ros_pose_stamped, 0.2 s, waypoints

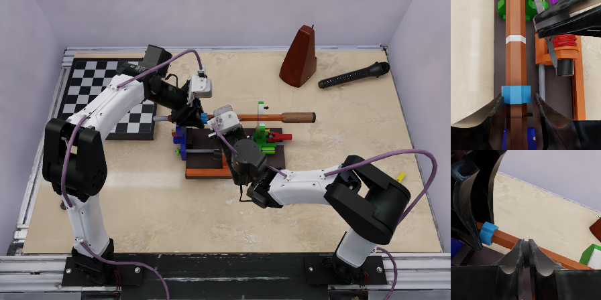R 346 -3 186, 95 30 1, 29 -93 24, 6. L 374 57 140, -1 -81 -59, -100 0 3, 27. Camera -165 -13 957, 48 1 -88, 0 -100 -1
right_pose: {position: {x: 0.3456, y: -0.0033, z: 0.1864}, orientation: {x: -0.677, y: -0.191, z: -0.710, w: 0.023}}
right_gripper: {position: 0.0057}
left_pose: {position: {x: 0.3740, y: 0.0571, z: 0.1396}, orientation: {x: 0.635, y: -0.625, z: 0.312, w: 0.329}}
left_gripper: {position: 0.0274}

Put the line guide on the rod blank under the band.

right_pose: {position: {x: 0.3576, y: -0.0094, z: 0.2076}, orientation: {x: -0.667, y: -0.074, z: -0.741, w: 0.021}}
right_gripper: {position: 0.0000}
left_pose: {position: {x: 0.3752, y: 0.0595, z: 0.1397}, orientation: {x: 0.635, y: -0.627, z: 0.312, w: 0.328}}
left_gripper: {position: 0.0156}
